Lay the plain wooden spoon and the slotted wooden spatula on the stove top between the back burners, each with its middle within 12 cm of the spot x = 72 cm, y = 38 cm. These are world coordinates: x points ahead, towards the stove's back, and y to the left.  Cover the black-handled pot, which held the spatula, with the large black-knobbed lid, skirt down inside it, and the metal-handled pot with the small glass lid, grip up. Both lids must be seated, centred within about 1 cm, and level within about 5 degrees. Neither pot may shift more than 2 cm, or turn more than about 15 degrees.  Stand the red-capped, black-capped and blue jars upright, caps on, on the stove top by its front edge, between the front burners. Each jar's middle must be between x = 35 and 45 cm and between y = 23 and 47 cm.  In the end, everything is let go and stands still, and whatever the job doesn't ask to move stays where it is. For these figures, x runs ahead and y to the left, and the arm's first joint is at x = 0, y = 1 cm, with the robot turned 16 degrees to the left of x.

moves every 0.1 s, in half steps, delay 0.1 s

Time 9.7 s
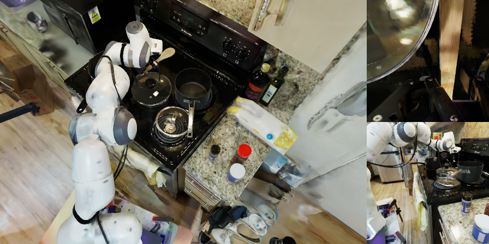C564 R463756463508596527430486570040e441675328

R493502502
R494500500
R496500499
hold
hold
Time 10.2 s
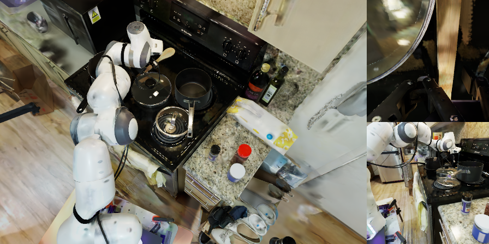C564 R462757464507596527430485569042e442675328

hold
hold
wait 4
R498470496
R497442495
R480396483
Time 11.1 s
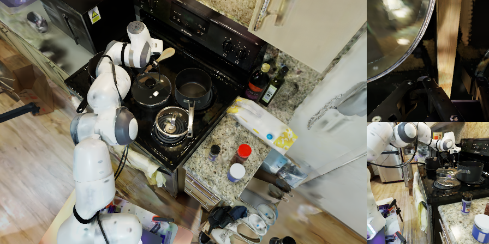C564 R462756464506596528429485569042e442675328

R466362468498498499500
R457364455493472496507
R448380444488448492507
R444408436484430488512
R445430432483422486507
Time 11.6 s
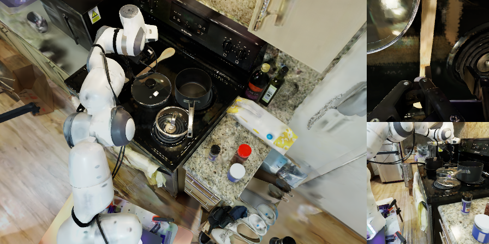C564 R455734462502596527419485557050e441667324

R441444428483418486511
R439450424485416484506
R436452418485416484511
R434450414485414484507
R433450413485414484512
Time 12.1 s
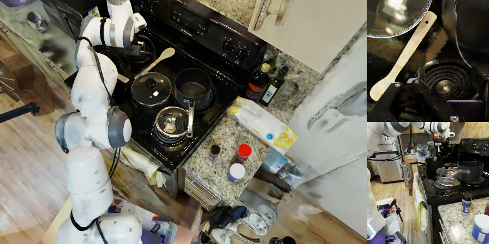C564 R441723452495598519401493508067e439660320

R434450414485416484507
R436452415485416484511
R439452418486416483506
R446458427486426483508
R456462438489436482500
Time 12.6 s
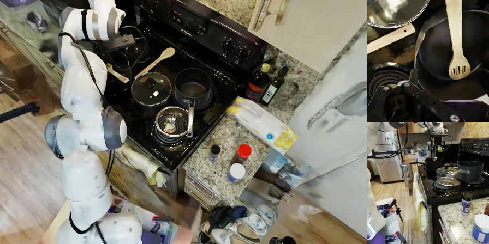C564 R425714440492599507411496455084e437655315

R474472457493454483500
R489482470496470486500
R504490483499484489500
R513494488499492489500
R516496490499498489500
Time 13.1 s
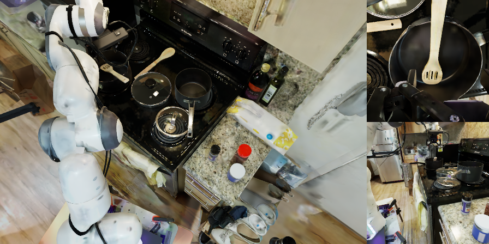C564 R418710433494600502425496433087e435653314

R516496490499500489500
R515496492501502490500
R514496493501502490500
R511496494501502493500
R507498492
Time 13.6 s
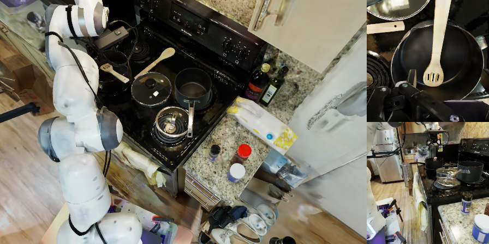C564 R420710433496600501426498432087e435653314

R504500493
R502502494
R502504494
R501502496
R501502498
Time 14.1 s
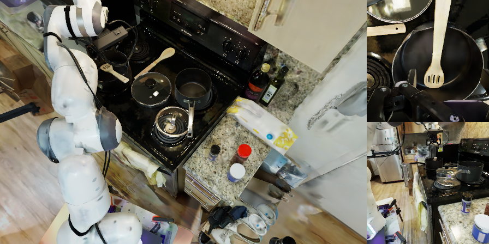C564 R420709432498600501426499433087e435652313

hold
R499500504
R498500506
R498500506
R498500506
R499500507
R499500507
R499500507
R499500504
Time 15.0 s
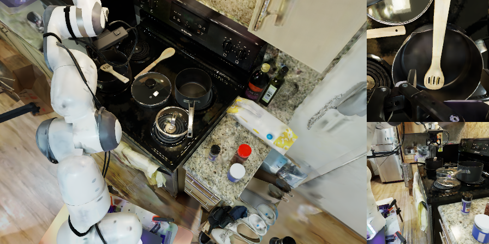C564 R420709432499600501426500433087e435651312

R499502504
hold
hold
R503526500497500497489
R505550497494500495489
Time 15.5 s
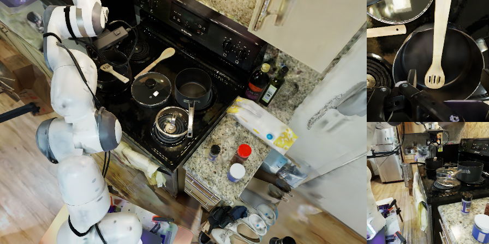C564 R420709432498600502426500433085e435652312

R511586496491502492473
R515612497488502490481
R514618499491502489478
R513612500492500491488
R509590502497500492500
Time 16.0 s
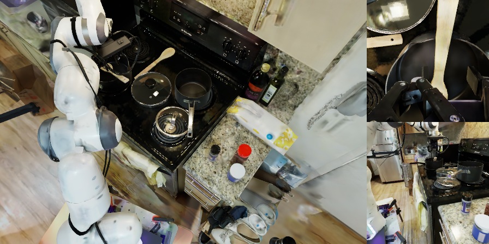C564 R422725431502600496425498434054e434654314

R507572501
R504550501
R504536501
R504520501
R504510501
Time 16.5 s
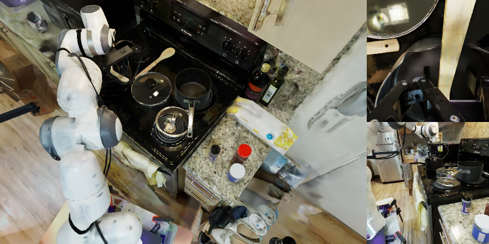C564 R422737431503600494425499434052e434655316

R504506501
R504504501
R504504501500500497460
R504502501500500497460
R502502501500500497460
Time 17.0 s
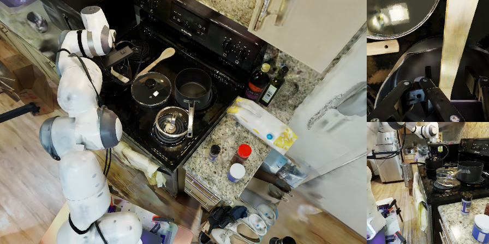C564 R423737431504600495425499434044e434655316

R502502501501500498460
R499502502500500500470
R499502502500500500479
R499502502500500500479
R499502502500500500479
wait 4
R508482491
R516462482
R525440471
R533420462
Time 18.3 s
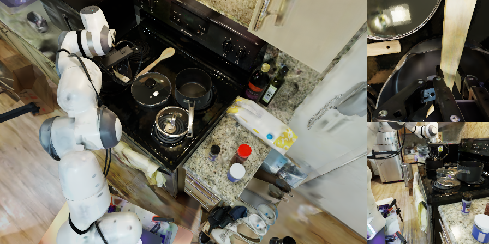C564 R423737431505600495425500434021e434655315

R536400452
R536390443
R531380445493498502490
R526376448493496502490
R521392457493496502490
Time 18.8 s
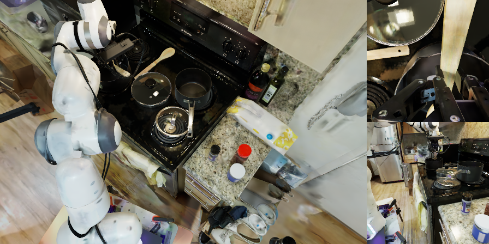C564 R428721428505600497423502436021e435649310

R516408469496494502490
R512440476496494502490
R511464481493494502490
R510480482493494502490
R509484484493494502490
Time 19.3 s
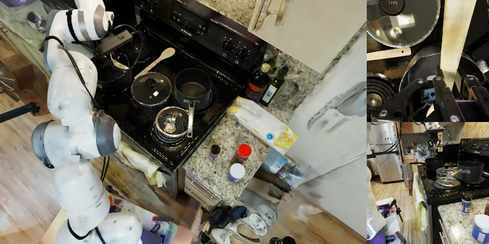C564 R429709425505600497423502436021e436646307

R509484487493494502490
R509484487493494502490
R508486491496496502490
R504490495
hold
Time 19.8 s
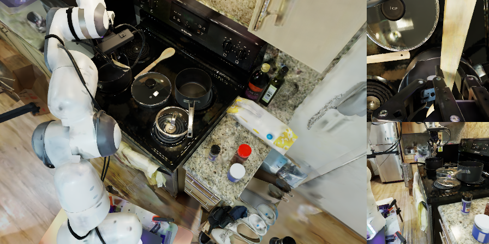C564 R430708423505600495425501434021e436646307

R496500499
R494502500
R494502500
R494502500
R494502500
R496502502
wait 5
R516490509
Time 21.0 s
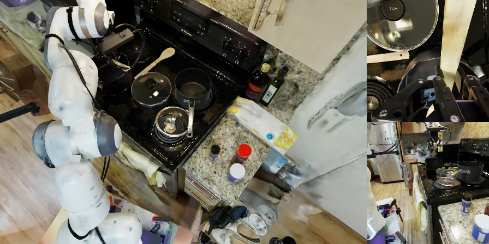C564 R430708423505600494425500434021e437647307

R534480516
R545488521506524500490
R550500525511544499490
R553516527516564500490
R553528533520576499490
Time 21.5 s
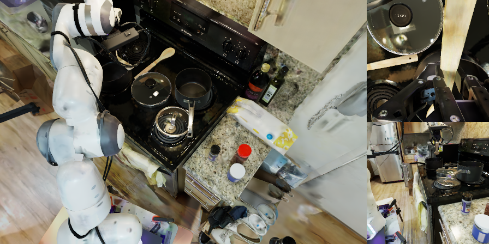C564 R436706425504600496417501444021e438647308

R562544532523580498490
R569552530523582498490
R576558528523584498490
R578558525523584498490
R578560525523584498490
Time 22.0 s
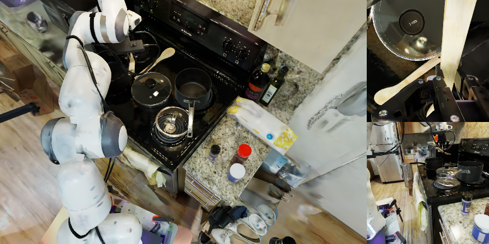C564 R449713433505600506401506490021e440648309

R580560527523584498490
R579562528524582497490
R579562531524582497490
R579562531524582497490
R578560533522582496490
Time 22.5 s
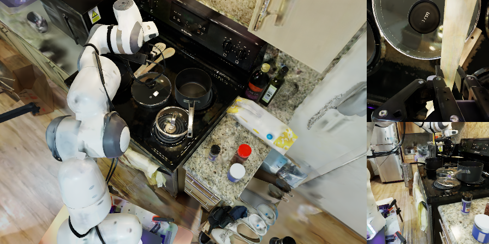C564 R464724439511598514410504542021e442649310

R578560535522582496490
R578558535524582494490
R577556540524582494490
R577552543524582494490
R571548546524582494490
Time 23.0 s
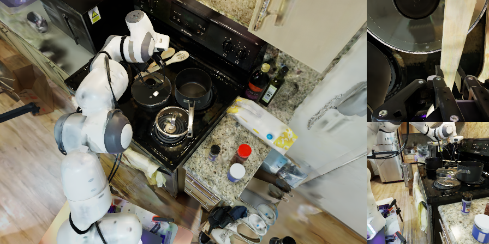C564 R479736444520596517443498582021e442655316

R569544546525582492490
R559540545525580492490
R553538543523578491490
R550544543518556492490
R551552542512536492490
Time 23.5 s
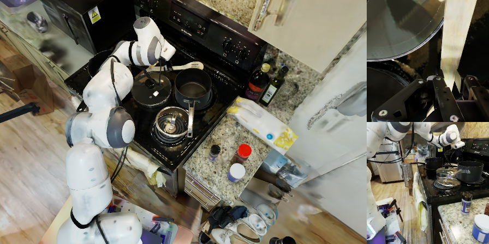C564 R491746449530594515491487599021e442666323

R541548532508518494490
R532542525505508494490
R521528518505504494490
R513518516507502495490
R505506515507500495490
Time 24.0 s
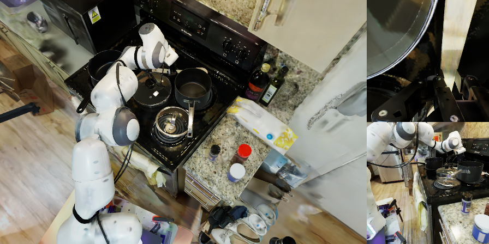C564 R497756452533594513502485599021e444675328

R505498512505500497490
R506496511505500497490
R506496511504500495490
R506496511504500495521
R506496511504500495521
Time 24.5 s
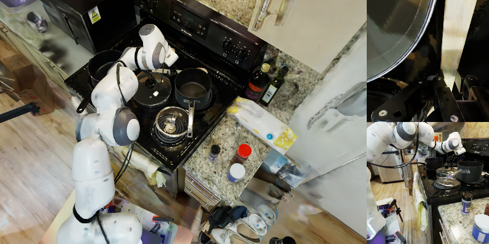C564 R497757452533593514502485599021e444676329

R505496510504500495521
R503498505503500497513
hold
R497498500
R496498499
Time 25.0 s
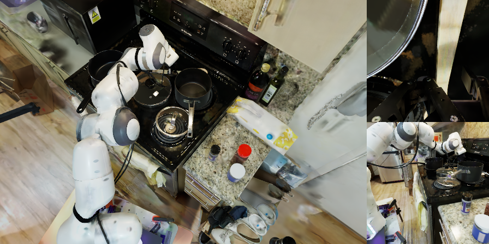C564 R498757454534593516502483598042e444677329

R497498497
hold
hold
R501500496
hold
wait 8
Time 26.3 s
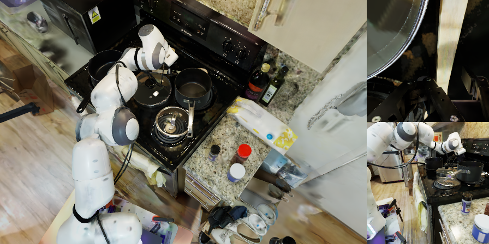C564 R497757454535592516502483598042e443676329

hold
R495472496
R492446491
R478414476499492502500
R464394456494482500500
R451398437489460501510
R446410425483440498510
R441424412480426499515
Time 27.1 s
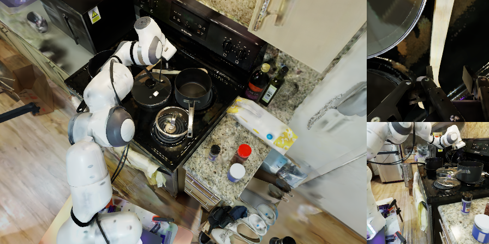C564 R493742452532593520492482598049e442667324

R437436408480418499507
R429442402480416499513
R423440396481414497507
R421438395483412498513
R421436395484412497508
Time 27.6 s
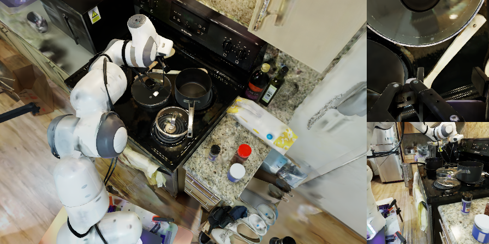C564 R482731439521595522448492585069e441648309

R426436396484414497513
R430436397484414497507
R443442406485424495509
R453448414485434495500
R472462434488452495506
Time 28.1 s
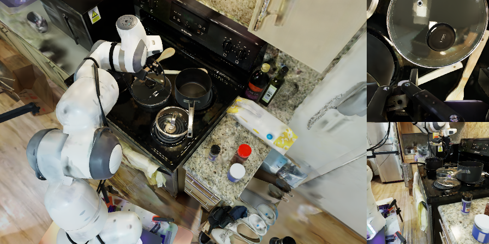C564 R466720424509597523413496550085e442636293

R485472450490464496500
R499484467493478496500
R510490479493488496500
R512492486495492496500
R513492491495494496500
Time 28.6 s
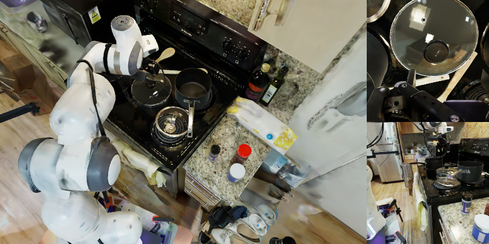C564 R462717418506597522406498534088e442633286

R512490492495496496500
R514488493497496497500
R512488495
R511488496
R507492501
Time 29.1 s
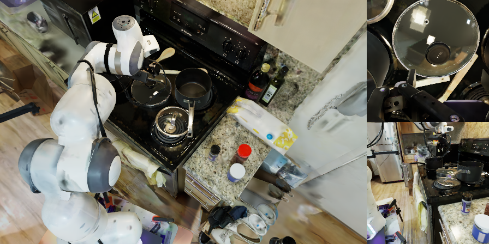C564 R463717416505598521405498532088e443632285

R505496504
R500500506
R500502506
R500502506
R502504507
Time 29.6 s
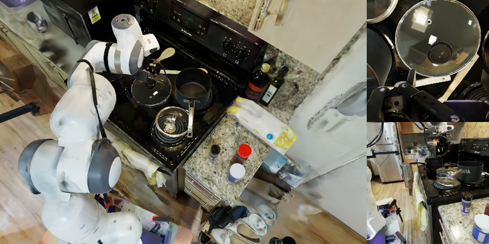C564 R463716416506598520405499532088e443632285

R503504505
R502504504
R502504504
R502504504
R502502504
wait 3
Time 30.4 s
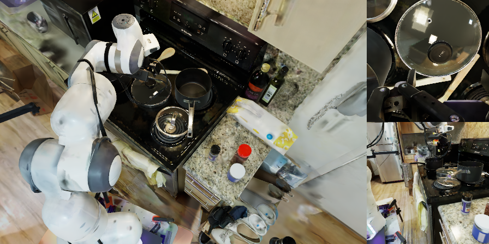C564 R464716416506598520405500532088e443633286

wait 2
R500522503
R502546507
R505580515500502500492
R507608522502502501492
R506614526504500501493
R505610525
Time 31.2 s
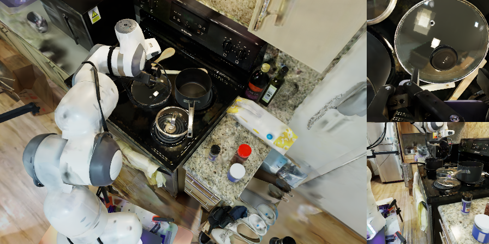C564 R465726418508598518405502532080e442635290

R499590523506500502500
R496570517506500505500
R493548515506500505500
R492534512508500507500
R492518509508498507500
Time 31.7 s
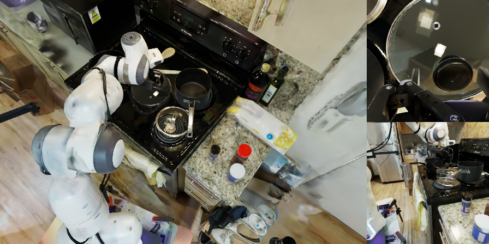C564 R467741421509598516406503533079e442639298

R491508508509498505500
R489502506509498505500
R488502505506498505500
R489502504506498505460
R487502502506498505460
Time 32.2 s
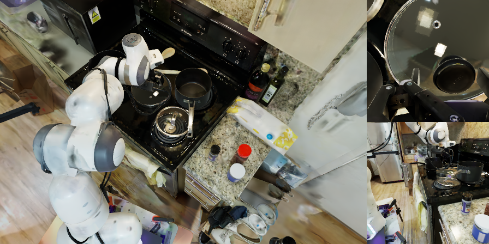C564 R467743421509598517406503533077e442640299

R490502502506498505460
R494502498505498504460
R497500495502498501460
R498500493502498501460
R498502493502500501460
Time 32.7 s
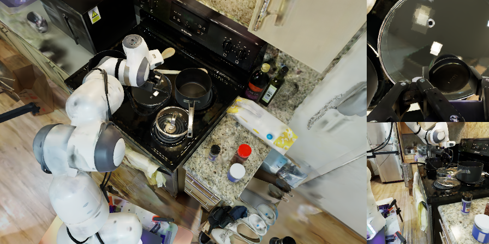C564 R466743422507598520405500532055e442640299

R500502494500500500460
R500502494
R500502494
R498502496
R498502496
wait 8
R500472497
R500442497
R497390497
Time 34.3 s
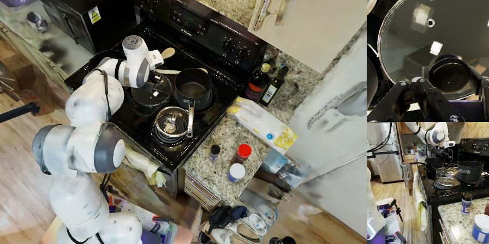C564 R466743422507598520405500532055e442639297

R499338502
R481296510504498498490
R465274512505494497490
R419308512511478496490
R380350510515462495490
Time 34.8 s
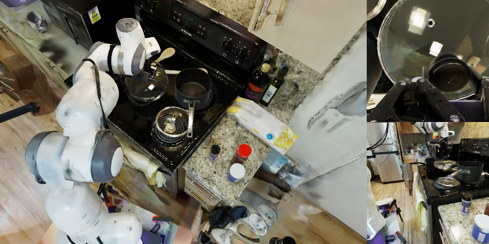C564 R461721420503598519405498530055e442635291

R349404522517450493490
R337442533518446492490
R344464564518442492490
R357470596522440493490
R380470621524444494490
